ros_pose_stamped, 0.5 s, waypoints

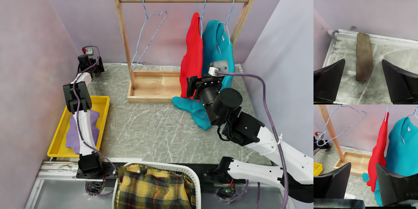R 245 -133 425, 97 23 7, 23 -97 0, 61. L 680 463 56, 90 14 -40, 16 -99 2, 85. Camera -185 -11 884, 56 4 -83, 3 -100 -2
right_pose: {position: {x: 0.2453, y: -0.1331, z: 0.4253}, orientation: {x: -0.679, y: -0.079, z: -0.725, w: 0.084}}
right_gripper: {position: 0.0605}
left_pose: {position: {x: 0.6796, y: 0.4626, z: 0.0556}, orientation: {x: -0.835, y: -0.072, z: -0.545, w: 0.034}}
left_gripper: {position: 0.0848}

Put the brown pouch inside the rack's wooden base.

right_pose: {position: {x: 0.2453, y: -0.1330, z: 0.4252}, orientation: {x: -0.679, y: -0.078, z: -0.725, w: 0.084}}
right_gripper: {position: 0.0616}
left_pose: {position: {x: 0.6991, y: 0.4663, z: 0.0124}, orientation: {x: -0.828, y: -0.075, z: -0.553, w: 0.048}}
left_gripper: {position: 0.0743}
